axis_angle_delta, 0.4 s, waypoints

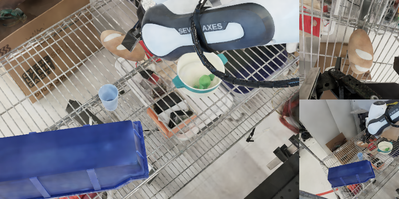R 795 25 110, 29 13 -95, -28 96 5, 85. Camera 340 332 864, 35 -26 -90, -60 -80 0

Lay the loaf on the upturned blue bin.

position: 1.5 0.4 -0.4; rotation: -0.45 -0.59 0.67 3.7
